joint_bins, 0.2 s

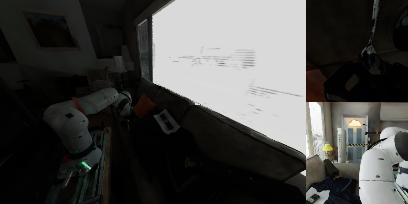R joints 40 86 25 -74 -42 162 -5, 295 629 -57, -4 25 -97, -100 7 6, 37. Camera 270 -455 794, 31 82 -48, 93 -36 0

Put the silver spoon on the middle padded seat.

128 129 128 129 128 128 128 153
